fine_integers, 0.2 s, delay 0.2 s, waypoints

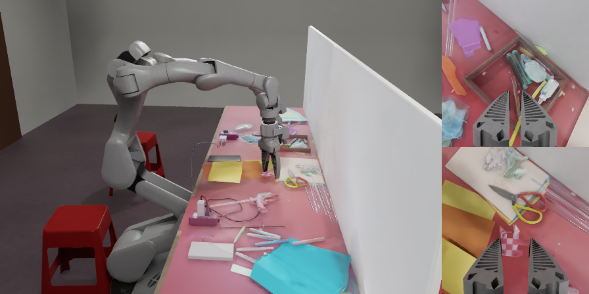R 586 -36 63, 7 5 -100, 60 -80 0, 77. L 652 492 27, 35 14 -93, 65 -75 14, 29. Camera 542 -1766 810, -10 93 -34, 99 10 0
58557,-3579,6286,-29546,-9870,-1272,7658,65245,49197,2684,28705,11192,6061,2940

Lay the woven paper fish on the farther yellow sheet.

58543,-3552,6285,-29454,-9916,-1357,6650,65036,49267,2043,28826,10994,5972,2907
